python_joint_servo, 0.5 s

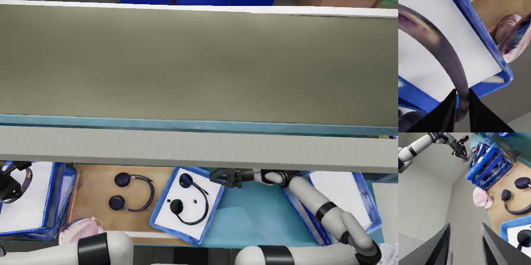R joints -48 73 -65 -112 85 24 -64, 333 -78 343, -11 99 -10, 60 -1 -80, 35. L joints -28 100 -34 -86 21 31 -77, 275 602 279, -16 -12 -98, -53 -83 18, 14. Camera 61 -23 1298, 42 -1 -91, 2 -100 1
right.servo_j([-0.843, 1.280, -1.133, -1.956, 1.484, 0.414, -1.111])
right.gripper.move(0.035)
left.servo_j([-0.482, 1.744, -0.587, -1.504, 0.364, 0.533, -1.352])
left.gripper.move(0.014)

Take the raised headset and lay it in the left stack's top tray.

right.gripper.move(0.036)
left.servo_j([-0.449, 1.694, -0.583, -1.483, 0.345, 0.553, -1.332])
left.gripper.move(0.000)
